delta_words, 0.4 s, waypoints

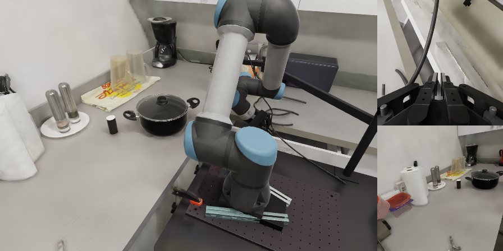R 385 670 893, 72 70 4, -64 68 -35, 6. Camera 675, 0 58 82, 100 0 0

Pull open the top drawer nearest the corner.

R left 17 down 5 away 28 tipaway 12 cw 15 tipleft 1
